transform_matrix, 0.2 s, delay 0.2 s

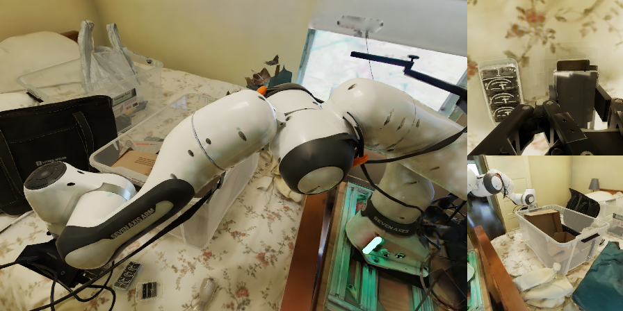R 656 416 62, 5 -3 -100, 99 14 5, 40. Camera 211 571 716, 32 -72 -62, -89 -45 5
matrix: -0.135 0.990 0.051 0.656 0.990 0.136 -0.031 0.416 -0.038 0.046 -0.998 0.062; gripper: 0.040

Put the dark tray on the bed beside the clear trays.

matrix: -0.125 0.990 0.061 0.662 0.992 0.126 -0.016 0.421 -0.024 0.059 -0.998 0.049; gripper: 0.001
